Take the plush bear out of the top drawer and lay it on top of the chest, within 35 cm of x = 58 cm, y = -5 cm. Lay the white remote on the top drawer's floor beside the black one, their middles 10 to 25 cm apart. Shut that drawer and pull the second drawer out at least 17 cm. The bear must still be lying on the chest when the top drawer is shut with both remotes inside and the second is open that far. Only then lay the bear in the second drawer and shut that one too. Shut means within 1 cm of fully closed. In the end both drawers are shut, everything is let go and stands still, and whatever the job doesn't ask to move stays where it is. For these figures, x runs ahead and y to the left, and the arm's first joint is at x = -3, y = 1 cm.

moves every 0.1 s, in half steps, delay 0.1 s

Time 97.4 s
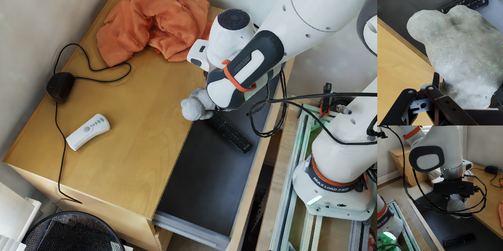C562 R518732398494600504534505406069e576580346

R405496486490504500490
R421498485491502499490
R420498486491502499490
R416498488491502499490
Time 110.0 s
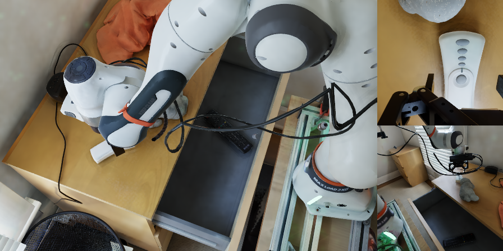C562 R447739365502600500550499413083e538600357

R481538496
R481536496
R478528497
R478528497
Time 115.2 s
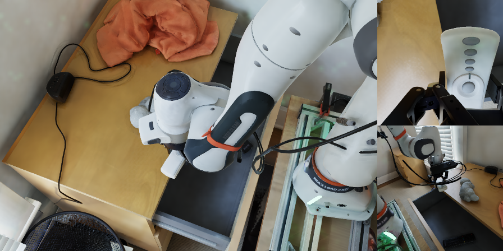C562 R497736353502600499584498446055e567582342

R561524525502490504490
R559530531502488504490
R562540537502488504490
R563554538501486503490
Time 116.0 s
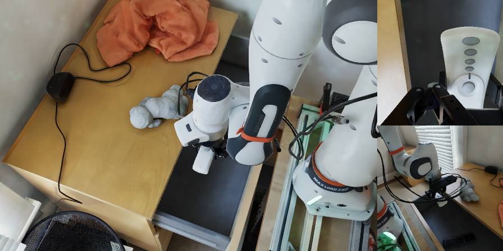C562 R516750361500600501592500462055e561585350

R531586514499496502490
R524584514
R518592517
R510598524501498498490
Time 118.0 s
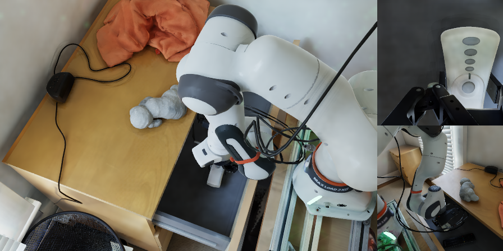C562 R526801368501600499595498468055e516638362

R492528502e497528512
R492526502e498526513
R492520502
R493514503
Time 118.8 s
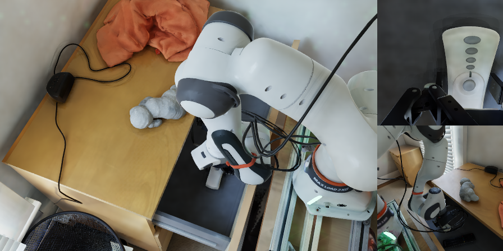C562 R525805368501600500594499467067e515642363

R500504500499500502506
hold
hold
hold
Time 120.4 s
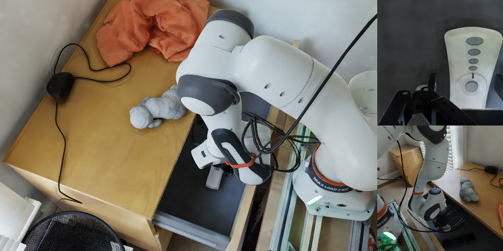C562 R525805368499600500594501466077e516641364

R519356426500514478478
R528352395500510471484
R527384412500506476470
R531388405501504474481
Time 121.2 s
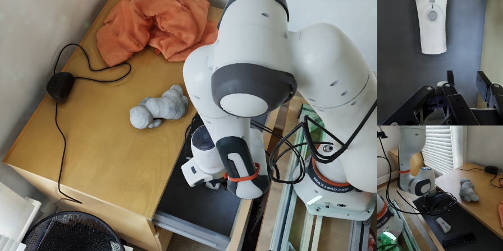C562 R527779344519598499592481465031e528608344

R542382432514502483486
R547380435519500486488
R560382434522500486486
R567378427527500485489
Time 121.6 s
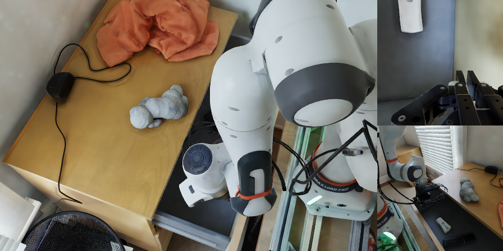C562 R531764331529596506591475466011e543593333

R568402435527498489489
R563428451525496495500
R558454472521498497500
R551470489518498498500
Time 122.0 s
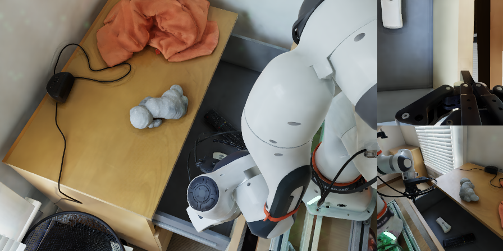C562 R539753320533593517591474467000e557586327

R541478497516500499500
R533480501516500499500
R528482502513500499500
R526482501513500499500
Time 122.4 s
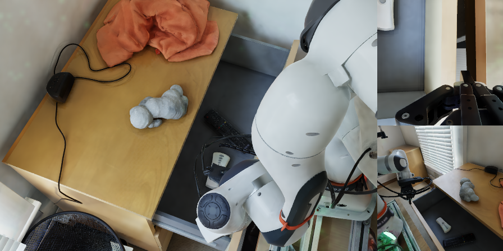C562 R544752317534591523591474467000e560585325

R526482501513500499500
R526482501514500500500
R522484503512500501500
R515484506510500500500
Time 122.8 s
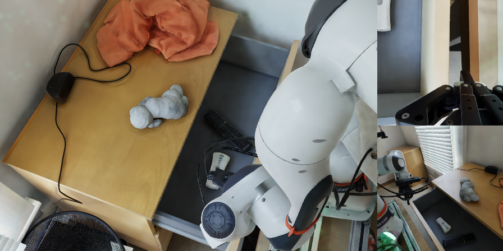C562 R546752316534590526591475467000e561585324

R512484511509502501500
R509484511509502501500
R508484513509502501500
R508484513507502500500
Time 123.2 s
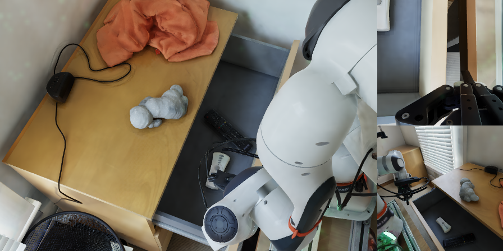C562 R547752316534590527591475468000e561585324

R506484509506502502500
R503486507
R502490504
R503494502
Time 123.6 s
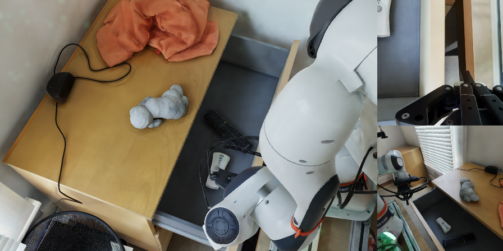C562 R547751317534589529591476466000e562584324

hold
hold
hold
R498504499
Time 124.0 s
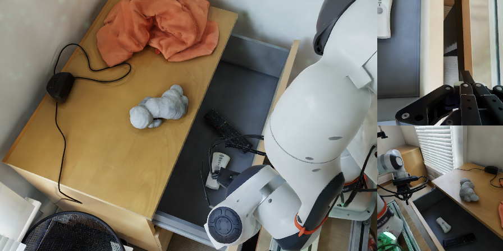C562 R548750317534589529591477466000e564583325

R498504499
R498504499
R498504499
R498504499
R498504499
R498504499
R498504499
R498504499
R498504499
R498504499
R498504499
R497502498
R497502498
R497502498
hold
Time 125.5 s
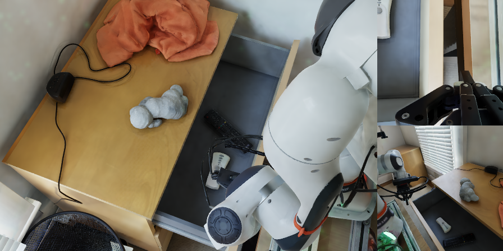C562 R548750317534589529591477466000e564583324

hold
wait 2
R498508499
R500516500
R500532500501500498500
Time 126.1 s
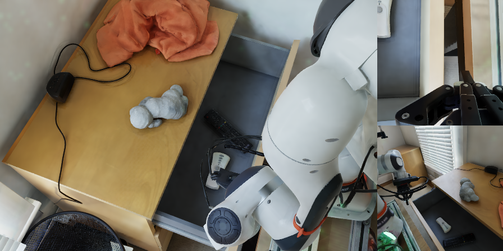C562 R548751317534589529591477466000e563584324

R501544503
R499552502504500498500
R499556502506502499500
R493548503509502501500
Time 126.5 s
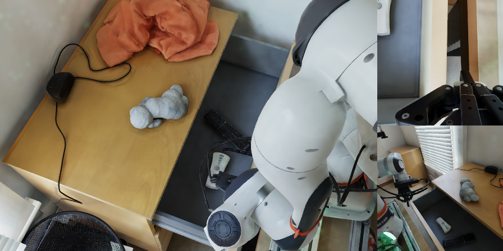C562 R548755317534589530592477467000e557587322

R491540503511502502500
R485528504511500505500
R479518505510500507500
R468514512508504517500
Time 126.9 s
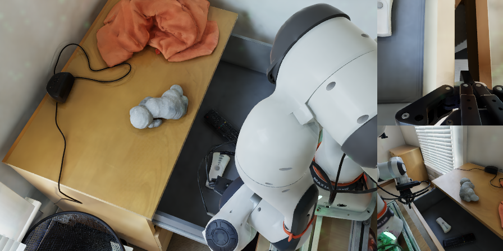C562 R547761317533588534592478467000e550591317

R454512517505508525500
R440512524505512532500
R435512528505514535500
R428510531512512540500
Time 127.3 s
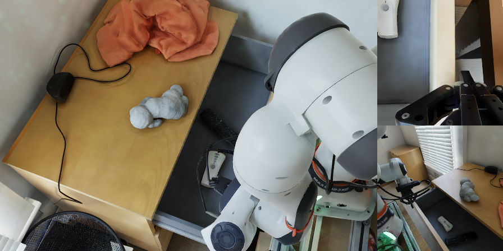C562 R542763319524590536593490464000e549593314

R427510532519510540500
R421510533523510540500e503526439
R414512533525508541500e500534430
R404514538527508545500
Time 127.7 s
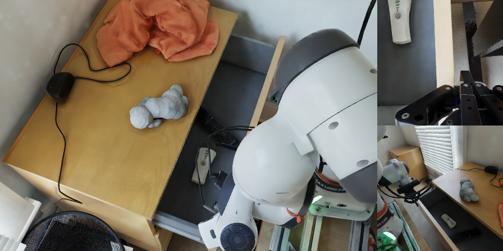C562 R534764323508591542591510460000e551595307

R393514543531508548500
R389514545532508549500
R388514547534506550500
R392512545534502553500
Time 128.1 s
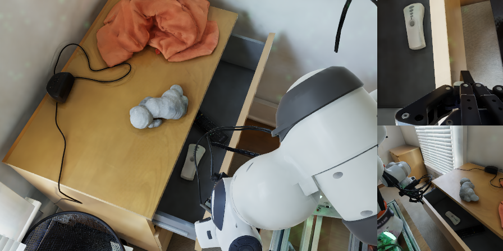C562 R523766328492585552585533459000e552601296

R396508543536498554500
R400506540535496555500e528586398
R402502540535494555500e528590405
R404502538535494555500
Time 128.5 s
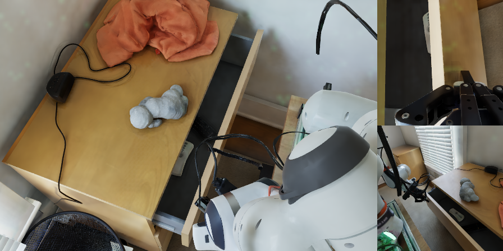C562 R513768332474573563574557465000e555611282

R404500538533494554500
R406502538533496551500
R410506536532498546500
R417510533528504536500
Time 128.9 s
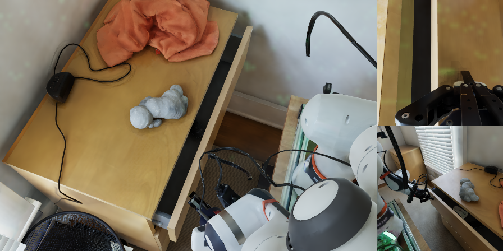C562 R502769337457555572559577476000e559623271

R428512528522510527500
R438512523518512520500
R453508519513510513500
R460504516515512510500
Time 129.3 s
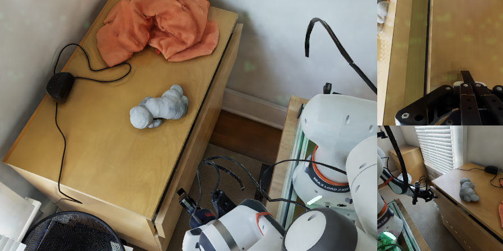C562 R494771340453543577548586482000e559634267

R467498513519514508500
R469496513520514506500
R470496511520514506500
R470496511520514506500
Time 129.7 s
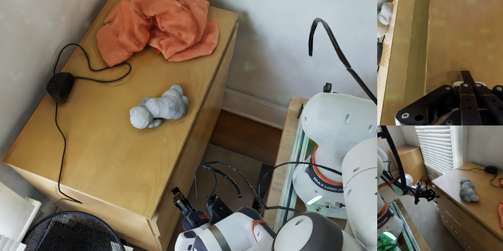C562 R490771341455536582543589485000e556638266

R470496511521514505500
R474496509518512502500
R480498508513508502500
R487496505509506501500
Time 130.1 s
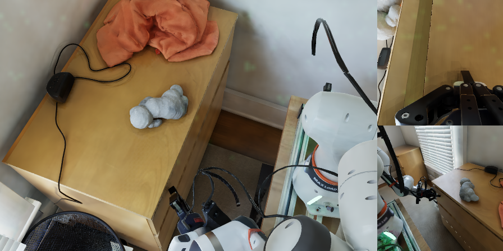C562 R488772342458529586540591489000e554642266

R487494505507506500500e480504511
R487494508506506499500e480500511
R487492508506506499500
R487492508506504499500
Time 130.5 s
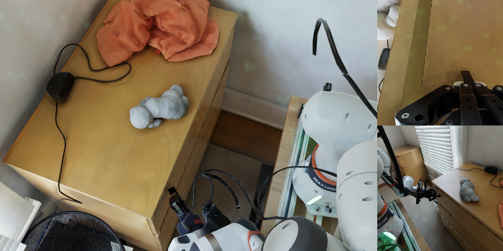C562 R488772342458527587540591490000e553643266

R487492508
R487492508
R487492508
R503498517497504498500
R518504527488506497500
R540514544479506495500
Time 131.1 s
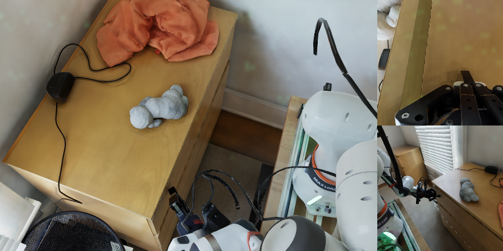C562 R488772342459527587540591490000e553643266

R561522559468508493500
R570520560468508493500
R573520567477512494500
R566522570487514494500
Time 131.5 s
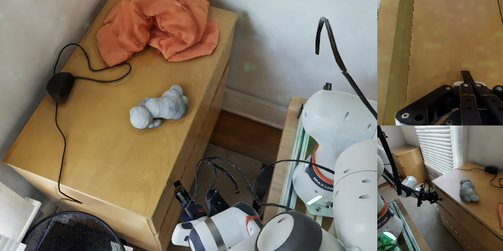C562 R493777349461538584542588480000e550643268

R558530574493516495500
R541526560495512497500
R540532566498512496500e465532515
R537536569498512496500e463540518
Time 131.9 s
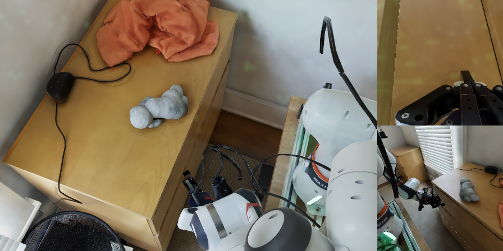C562 R499780359467541585543587475000e547646269

R537542576498512496500
R530538559497510498500
R530542562497510498500
R531544565498510496500
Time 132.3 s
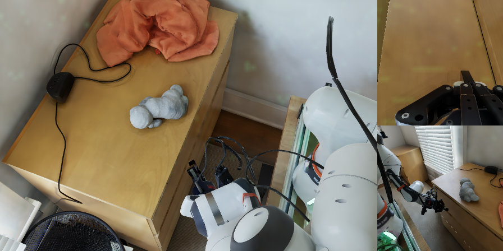C562 R504785370473541587544586474000e542652272

R532546573498512496500
R527538560498510499500
R528540562498510499500
R527542567498512499500e461548536
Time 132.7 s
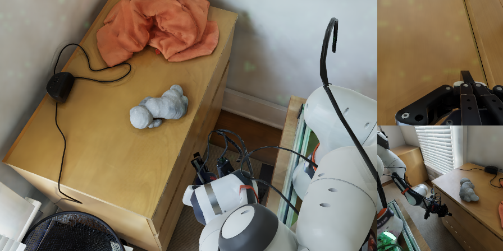C562 R508790379478540589544585472000e538660275

R530546574498512496500e457552546
R524538560497510498500
R528542562497512498500
R530544566497512498500
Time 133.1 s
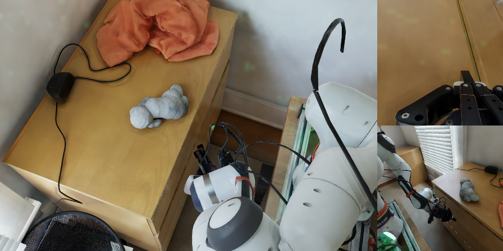C562 R511795389483540590545585471000e533667280

R532546573499512497500e455546562
R527538560498510499500e459532557
R528542562500506500500
R526542561502502504500
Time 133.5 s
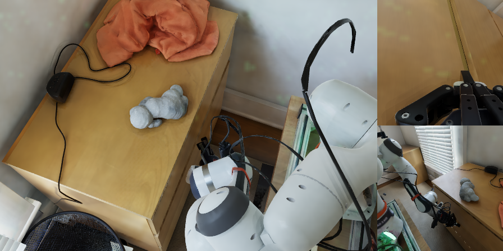C562 R515801399488540591545584469000e528674286

R524540557504498505500
R523538552508488510500e497562532
R519534547508482513500e501560527
R514530536508480513500
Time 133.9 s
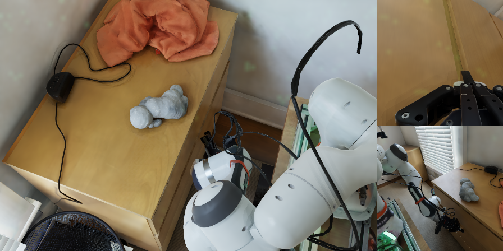C562 R518806408485537592545585472000e527682291

R511526530508482513500
R507520524507484512500e494530530
R506516519507486512500e485518536
R508512517505488511500
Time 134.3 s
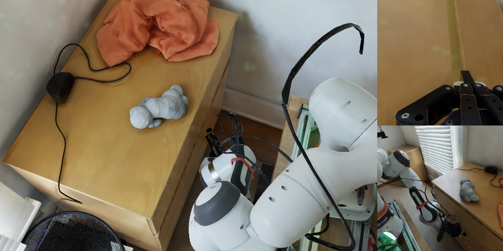C562 R520810412475533591543588480000e528689294

R506508516503492509500
R506506516503492509500e475502544
R507506515504492508500e474502545
R511508512503494507500
